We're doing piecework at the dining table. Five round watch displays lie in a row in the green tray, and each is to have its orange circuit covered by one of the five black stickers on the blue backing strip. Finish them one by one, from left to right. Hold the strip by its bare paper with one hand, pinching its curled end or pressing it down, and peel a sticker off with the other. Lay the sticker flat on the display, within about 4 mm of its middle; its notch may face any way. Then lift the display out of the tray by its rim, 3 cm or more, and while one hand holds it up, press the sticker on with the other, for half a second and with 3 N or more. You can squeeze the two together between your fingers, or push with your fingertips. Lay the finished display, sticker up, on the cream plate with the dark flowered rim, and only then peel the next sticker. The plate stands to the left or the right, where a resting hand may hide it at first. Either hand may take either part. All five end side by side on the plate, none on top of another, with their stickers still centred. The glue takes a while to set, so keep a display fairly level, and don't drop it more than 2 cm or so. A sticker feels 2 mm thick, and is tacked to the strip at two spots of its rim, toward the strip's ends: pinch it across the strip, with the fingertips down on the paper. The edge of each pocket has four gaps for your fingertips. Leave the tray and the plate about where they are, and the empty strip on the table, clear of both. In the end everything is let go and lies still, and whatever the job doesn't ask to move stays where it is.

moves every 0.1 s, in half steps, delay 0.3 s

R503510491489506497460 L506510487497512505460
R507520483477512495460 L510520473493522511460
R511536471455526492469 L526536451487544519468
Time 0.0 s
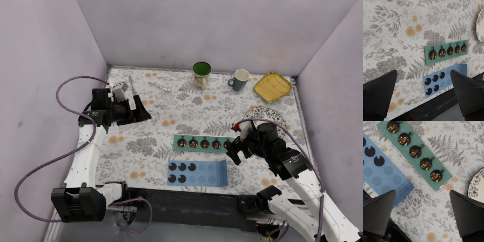C561 R557687328448564556568491573093 L461680354548564560585449486093

R513544462439538489495 L542548436483564525494
R510544459425546496500 L558552426484580533500
R507544458417552502500 L560546427490588539500
R509548457412558515500 L559542432499590542500
R508544460414562527500 L556542435504590545500
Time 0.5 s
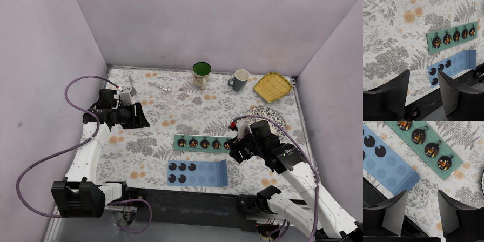C561 R558695323458581541576507565050 L466689346553575540585455472049

R506546466425562533500 L555546431509590547500
R501552470434558535500 L553548430512590549500
R488562470451542529500 L554548429520590546500
R473562484469528521500 L552552428523590545500
R465546490486514515500 L553558425528590541500
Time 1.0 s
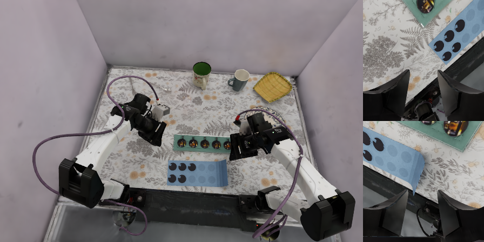C561 R562706318461591515590534526050 L478698333547588510567472431049

R469530496493506511500 L555566425534590537500
R475512500496502508500 L555564431535584530500
R481502500498502507500 L557558437537578522500
R487500500497502505500 L549554450530560513500
R491498497497502505500 L540554457523546507500
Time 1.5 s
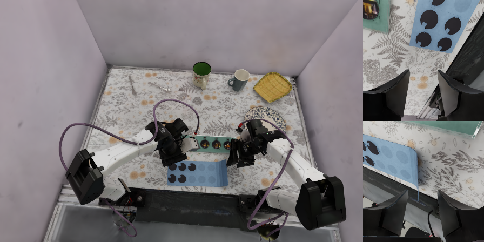C561 R560717314456590504590544505050 L492710313523597500512497401049

R492498494497500505500 L525548475514526504500
R491498492496500506500 L515540487509514503500
R491498492 L509522497506506500500
R494498494 L508510499
R496500495 L506504500
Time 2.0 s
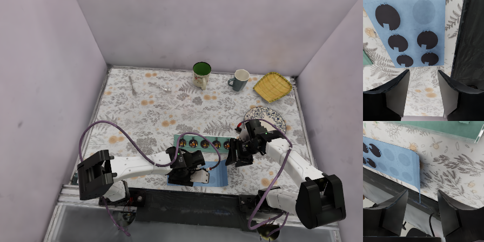C561 R559717315455589505589545505050 L498721303517599504482507402049

L504502499
hold
hold
hold
hold
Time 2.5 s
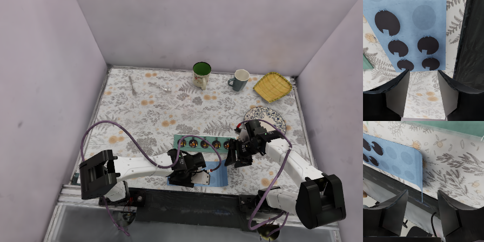C561 R558717314453588504588547504050 L499722303518598506481509402049

hold
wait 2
R491510505504500499500 L497504499499500503500
R482522510504502501500 L497506499
R477536508 L492512496497500505500
R477542506 L489518493496500508500
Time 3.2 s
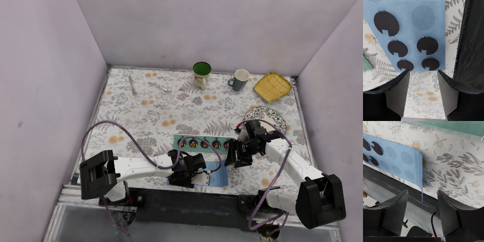C561 R558717314453588504588547504050 L499722303517598506480510402049

R483534506504504499500 L487520492495500510500
R488524508504502499500 L487522492495500510500
R494512515506504498500 L489518493496500508500
R498506513506504498500 L489516493496500506500
R501502510505502496500 L494510494
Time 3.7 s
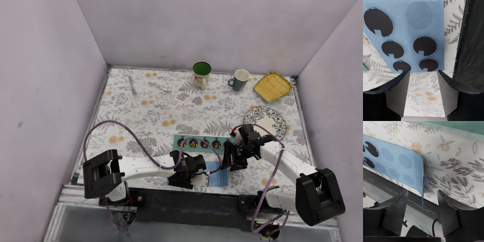C561 R554724312453588501588547504050 L498725302513599505480507402049

R503502509 L496506495497500503500
R503502509 L499502496
R503502509
R503500509
R503500508
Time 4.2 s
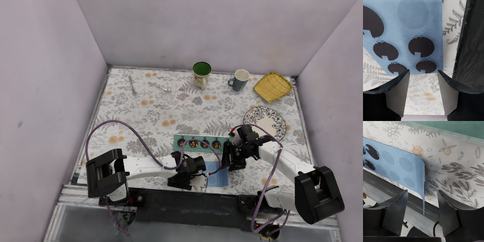C561 R553725312453588502588547504050 L496727301509600503479505402049

R502498506
R499498504
R499498504
R499498504
R499496503
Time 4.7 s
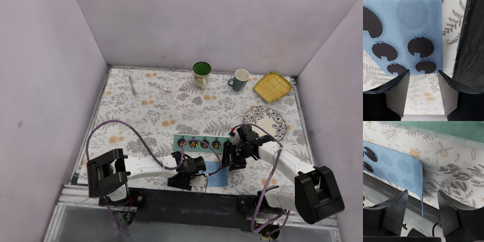C561 R554725313454589503589545504050 L496728301508600503479505402049

R499496503
L504498501
L504498501
L504498501
L504498501
L504498501
R499498503501500502494 L502502499
R498498501501500502494 L499504498499500503500
R500498500501500502489 L497508497
R500498500499500503489 L494512496497500505500
R500498500499500503489 L495512497497500505500
R497500499499500503489 L494512496498500507500
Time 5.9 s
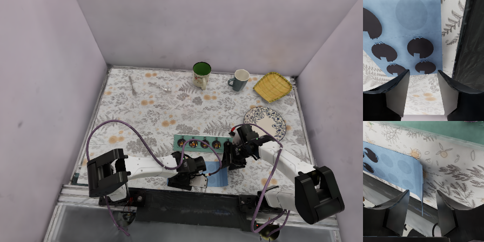C561 R554725313454589504589546504043 L496728301508600503479504402049

R497498499501500502489 L495512497
R499500498500500500489 L497508497
R499500498500500500489
R500500500500500500489
R499500498500500500490
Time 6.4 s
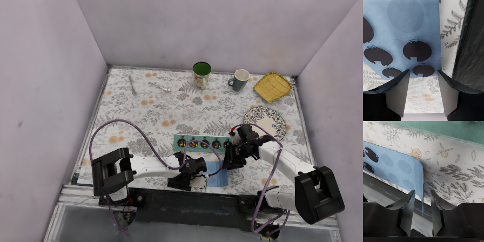C561 R554725313454589504589546504024 L495730301504600501479502402049

R499500498500500500492
R500500500500500500494
R500500500500500500495
hold
hold
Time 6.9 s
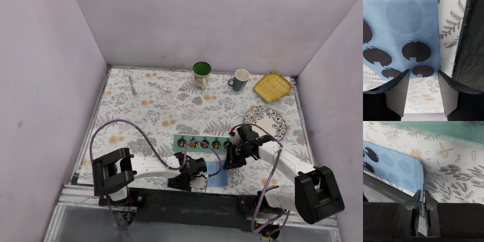C561 R554725313454589504589546504002 L495730300504600501479502402049

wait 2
R500500500500500500504
L496502501
L496502501
R500500500500500500490 L496500501499500503477
L496498501500500500477
L498498501500500500484
L499500503500500500492
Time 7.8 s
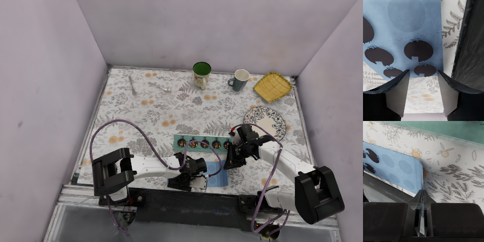C561 R554725313454589504589546504001 L495730300504600501479502402046

L499500503500500500492
L499498504500500500492
L499494503
L499492503
L499478503498500494490
L499466503498500488490
L498454501494500477490
L497448497491502467490
L491454497490504463490
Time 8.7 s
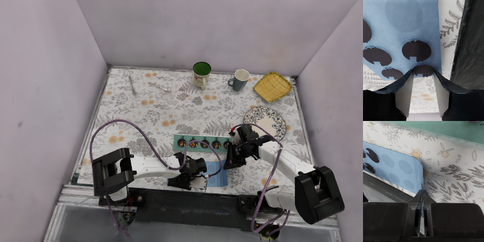C561 R554725313454589504589546504001 L495729300505600501479502402036

L484460497490504463490
L482474497492504471490
L491482497494506477490
L501490496495506485490
L507498496494506489490
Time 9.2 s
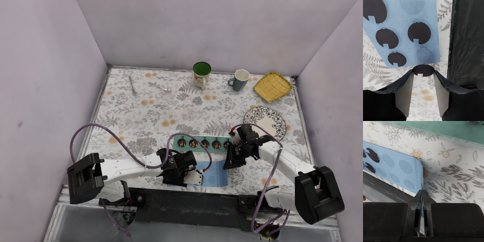C561 R553725313453588504588547504001 L492720301525597498482503402036

L507502496496506493490
L507502496498504494490
L507502496498504494490
L506500498498504494490
L506500500498502494490
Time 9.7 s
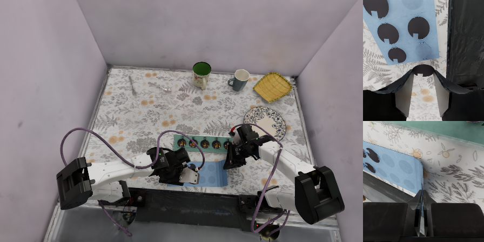C561 R553725313453588504588547504001 L491719300529596497481503402036

L506498500
L504498499
hold
hold
hold
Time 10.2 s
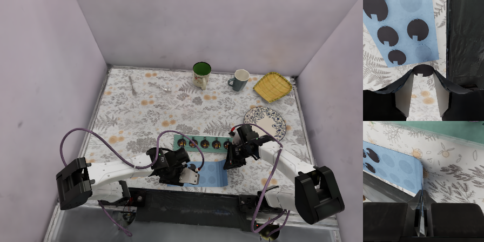C561 R554725313453588503588546504001 L492719300532595495479502402036

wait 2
R500500500500500500540 L503500516501500504490
R500500500500500500540 L508502531502498506490
R500500500500500500540 L518502574505494515490
R500500500500500500515 L532500609507492521490
R508490491496500499511 L545492637510488524490
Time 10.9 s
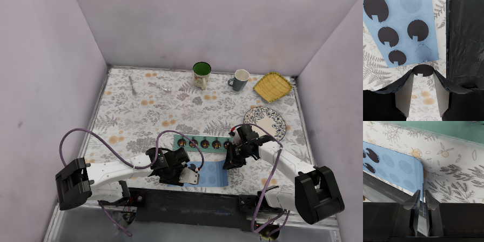C561 R554725313454589504589546504038 L492720301531595495480502402036

R516480484493500498500 L541492642511488528490
R532464502494502487500 L531492631511490528490
R546450525497502480500 L523494621509492528490
R552456575502504461500 L520496609509492527490
R558470605501504445500 L517500602508494525490
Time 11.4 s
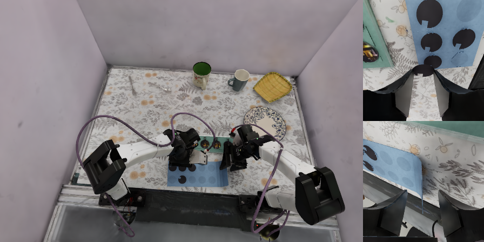C561 R555724312455589502589545504053 L499721321521598499488501401036

R554490617494504439500 L511510583505496522490
R550500618492504437500 L503520566504496520490
R539500599493504448500 L492528540500498519490
R532500582494504458500 L489530523497500518490
R521502550494502468500 L489522512496500514490
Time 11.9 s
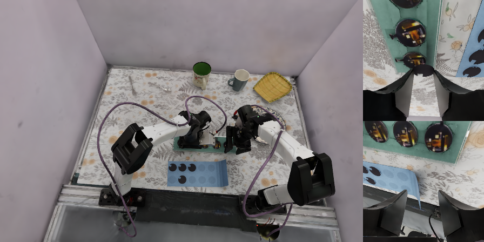C561 R562715334479598506598521502053 L507723342511599504493505400036

R516504530492502477500 L491514509497502511490
R511506509492502484500 L495504510501500508490
R508506499494502489500 L495498510503500508490
R506508494495502491500 L497496509502500506490
R504508494496502493500 L497496509502500506490
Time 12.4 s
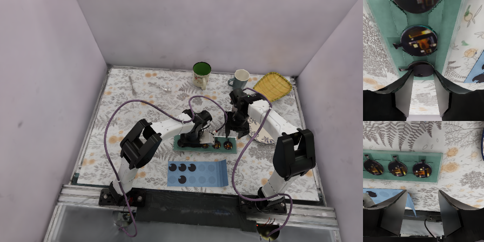C561 R564714348495600506600505502053 L506729344506600501493502400036

R503508497496502495500 L497496509502500506490
R501506497496502495500 L497496509502500506490
R501506497 L496498508502500506490
R500506500 L493500504
L494500500
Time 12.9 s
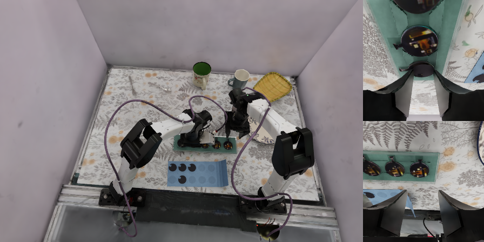C561 R565714347497600505600502502053 L506729344506600501493502400036

L496500499
hold
hold
hold
hold
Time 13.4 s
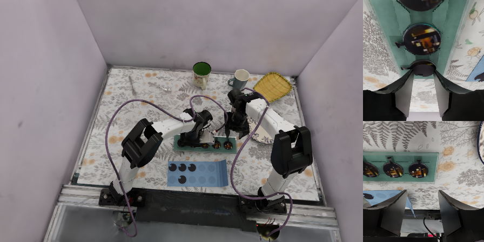C561 R565714347499600504600501501053 L505728345503600502493502400036

L503500501500500500514
L503500501500500500506
hold
hold
hold
hold
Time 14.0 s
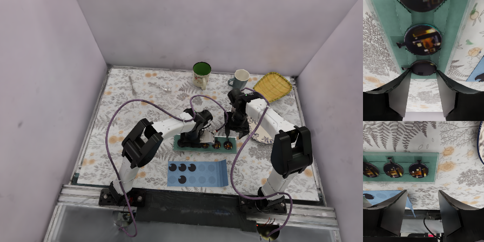C561 R565714347499600504600501501053 L506728345503600502493502400042

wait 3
L499488498
L499478498
R483502499501502502500 L490450501509502501500
R464504499501506502500 L478426505520504504500
R418508500501508502500 L468402513553512495500
R378514501501510504500 L462380519585520484500
R344518499501508504500 L440378497605530480500
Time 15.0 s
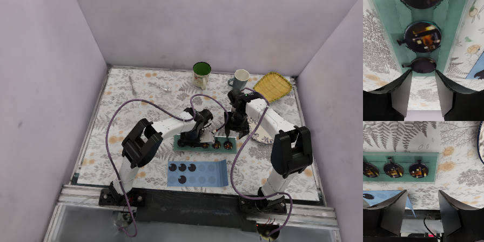C561 R564714347499600504600501500053 L505726345501600503493503400041

R331520497502510506500 L435380490614536477500
R326520497502510506500 L428396486614536475500
R328520496499510504500 L420404482609534474500
R341520496499508504500 L427420482596530472500
R355520496499506503500 L432430480585528472500
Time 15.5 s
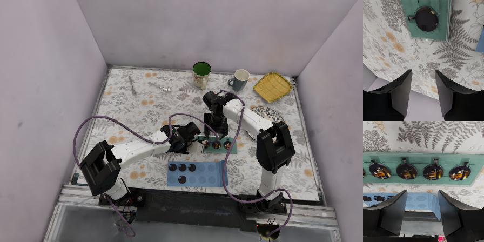C561 R535718347498600505600502502053 L489708338514586549477551417041

R392528492496504501500 L454448490563518475500
R419534491 L468466494546510479500
R456534489496504499500 L488476502529504486500
R475532489496504499500 L499492504516502492500
R489518493 L504496505511500494500
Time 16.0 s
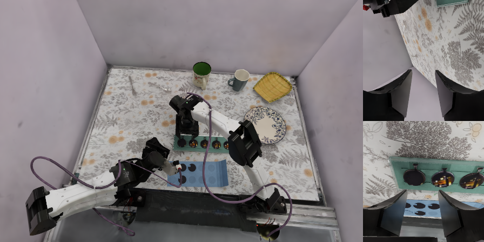C561 R506723347495600507600505503053 L474698332537551578477586454041

R492510496 L506494504508500493500
R496506499 L506496504506500494500
R497506499 L506498504506498494500
R497506499 L505498503506498492500
R497506499 L505496503504498494500
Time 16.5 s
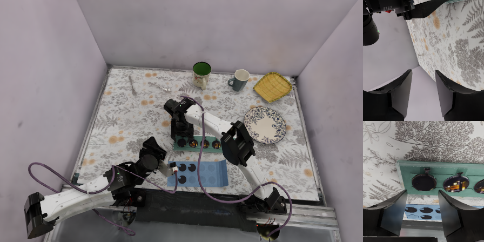C561 R504726346496600506600504502053 L473697332538548579476588459041

R497506499 L504496501503500495500
R497506499 L503494501
R497506499
R499504496
R501504497
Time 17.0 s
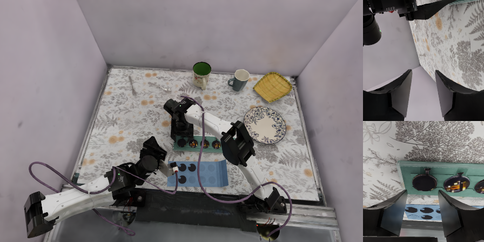C561 R504726346496600506600504501053 L474697332539545581479590461041

hold
hold
R501502497
hold
hold
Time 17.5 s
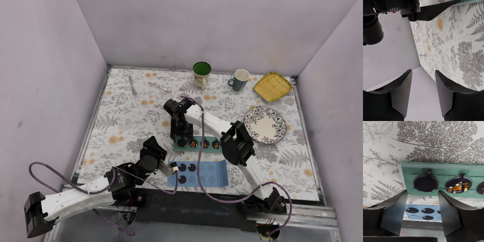C561 R503727346495600505600505501053 L474696333539544581479590461041

hold
R504504501499500498500
R507508502499500496500
R507514502498500494500
R506518500496500495500
R506518500
R504512501499500496500
R504504501
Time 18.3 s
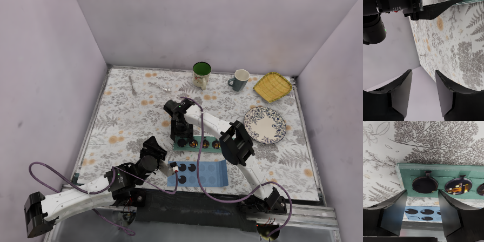C561 R504729346497600504600503501053 L474697332539544581479590461041

R504504501
R504504501
R504504501
R504504501
R504504501
R504504501
R504504501
R504504501
R503504501
R503504501
R503504501
R503504501
R503504501
R503504501
R503502501499500498494
R503500501499500498494
R503500501499500498489
R498500501500500500489
R496500501501500502489
